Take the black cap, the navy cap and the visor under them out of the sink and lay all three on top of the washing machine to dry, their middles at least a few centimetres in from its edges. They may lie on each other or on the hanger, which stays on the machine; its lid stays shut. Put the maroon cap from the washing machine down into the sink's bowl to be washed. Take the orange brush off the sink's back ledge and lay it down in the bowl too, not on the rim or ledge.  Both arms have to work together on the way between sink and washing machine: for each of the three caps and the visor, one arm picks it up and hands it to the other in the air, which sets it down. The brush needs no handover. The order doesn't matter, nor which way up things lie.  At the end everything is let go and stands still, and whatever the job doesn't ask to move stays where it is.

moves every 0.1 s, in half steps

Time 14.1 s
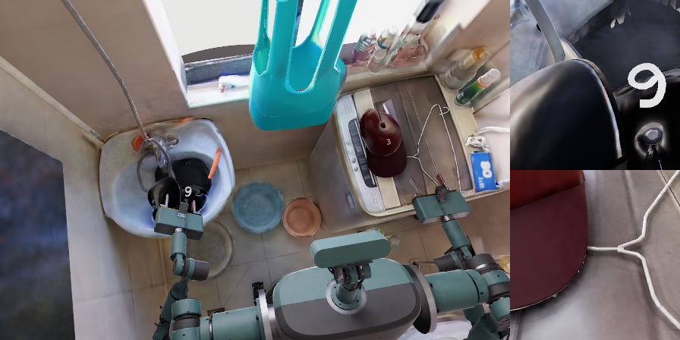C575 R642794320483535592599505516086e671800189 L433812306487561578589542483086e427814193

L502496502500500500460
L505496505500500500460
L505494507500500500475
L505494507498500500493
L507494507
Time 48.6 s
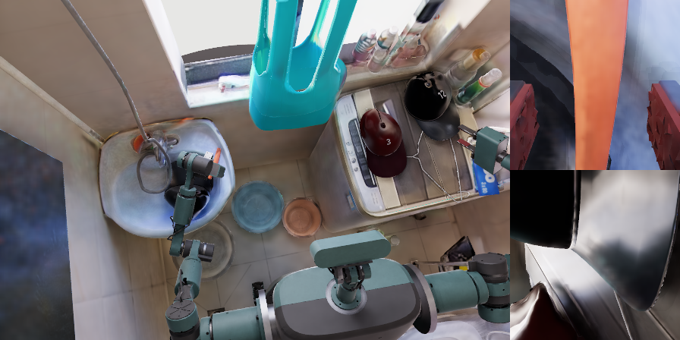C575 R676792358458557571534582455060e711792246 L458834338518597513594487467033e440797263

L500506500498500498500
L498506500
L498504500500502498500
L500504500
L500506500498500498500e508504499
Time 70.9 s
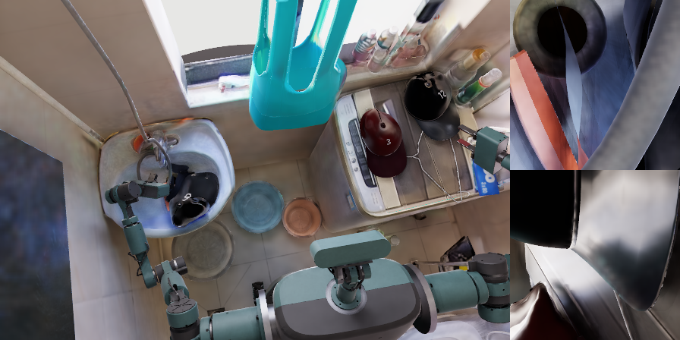C575 R676792358458557571534582455060e711792246 L409847326533590530594472481064e419802241

L498506500499504504500
L498506502499504504500
L498504502
L496504501501502504500
hold
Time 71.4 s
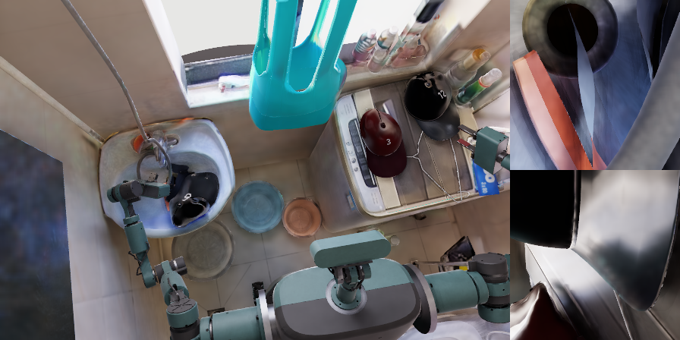C575 R676792358458557571534582455060e711792246 L408849326531591529594475478064e418801241

hold
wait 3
L506510503498502500500
L509518506
L507518505
L507514507498500502500
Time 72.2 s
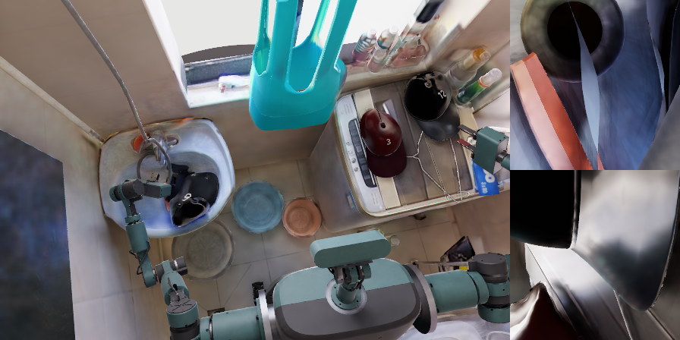C575 R676792358458557571534582455060e711792246 L409852327530591527594476477064e419802242

L507514505
L507512505
L505510505
L503508505498502500500
L504508503
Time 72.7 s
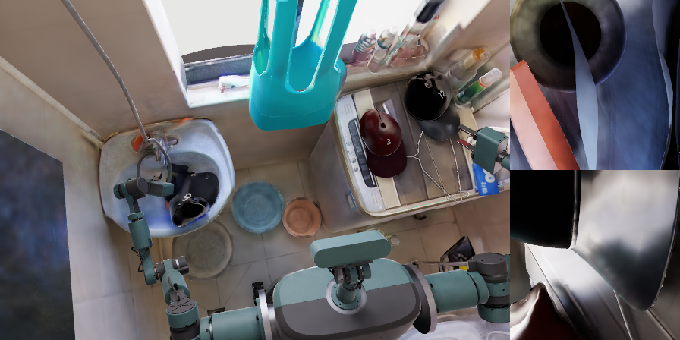C575 R676792358458557571534582455060e711792246 L410855328530592526594476477064e419801243

L503508505
L506508503
L506506503
L504506503
L502506502
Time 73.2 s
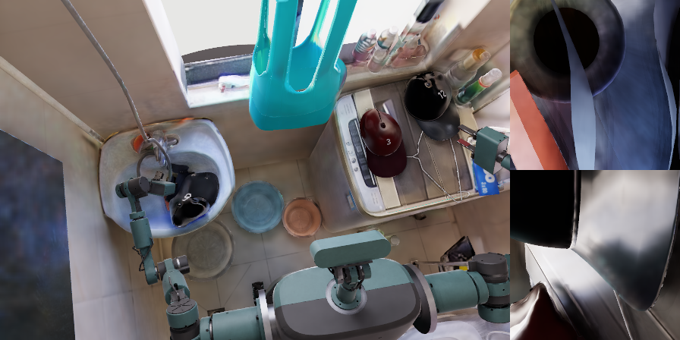C575 R676792358458557571534582455060e711792246 L411857329530592526594476477064e420801244

L504506503
L504506503498500502500
L502504502
L502504502
L502504502
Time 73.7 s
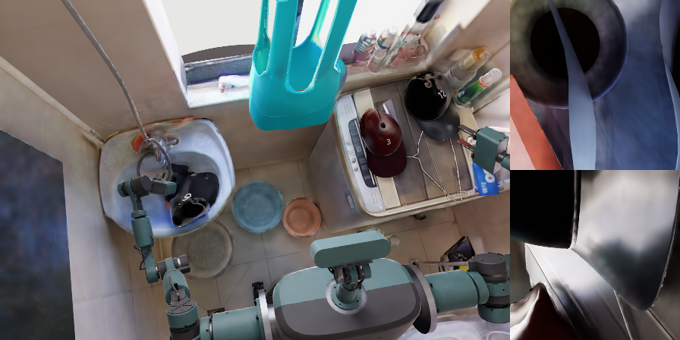C575 R676792358458557571534582455060e711792246 L412859329529592525594476477064e421801244

L504504503
L504504503
L502504502
L502504500
L504504503
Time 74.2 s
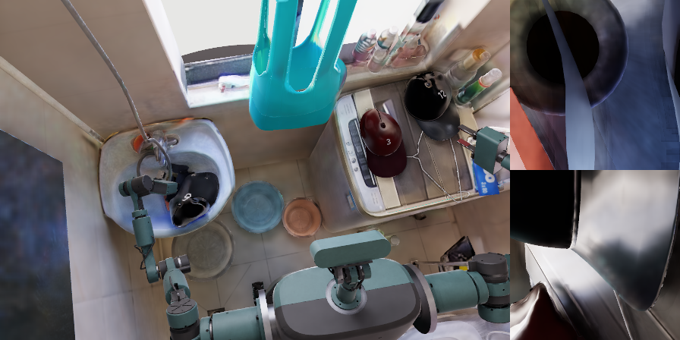C575 R676792358458557571534582455060e711792246 L412860330529592525594476477064e421801245

L504504503
L500502500498502500460
L500500500498502500460
L500500502500500500460
L500500500500500500460
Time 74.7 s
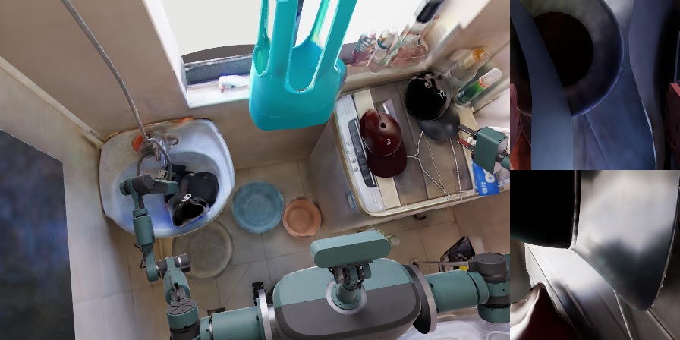C575 R676792358458557571534582455060e711792246 L413860330530592524594476477044e421801245

L500500500500500500460
L500500502500500500460
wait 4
L490494496501500506490
L479490493500498510490
L483494491499498508490
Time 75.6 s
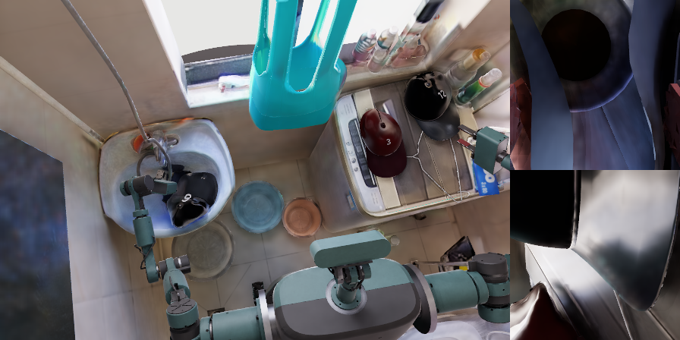C575 R676792358458557571534582455060e711792246 L411859330525594525595480477044e421801245

L483492491499500508490
L477490490498500510490
L481492491498500510490
L483492491497500508490
L479492491497500508490
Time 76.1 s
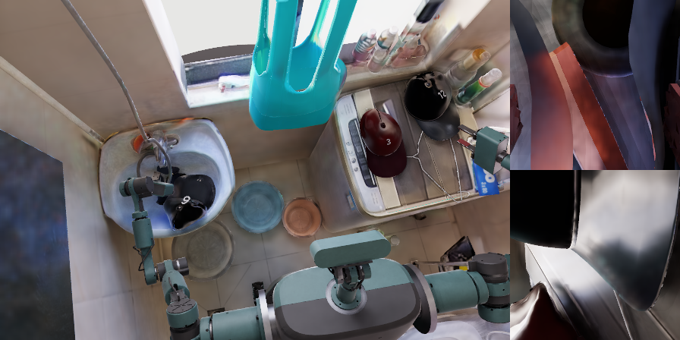C575 R676792358458557571534582455060e711792246 L406857327518596523597488478044e419801243

L479492491498500510490
L479490491499500508490
L480492489499500506490
L481492491499500508490
L485494492499500506490
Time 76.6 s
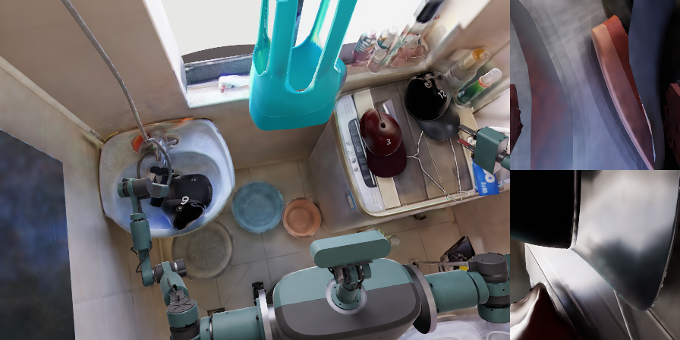C575 R676792358458557571534582455060e711792246 L400854325511597522597494478043e417801242

L487494494499500504490
L487496494497500506490
L487496494
L489494494499500504490
L491494494
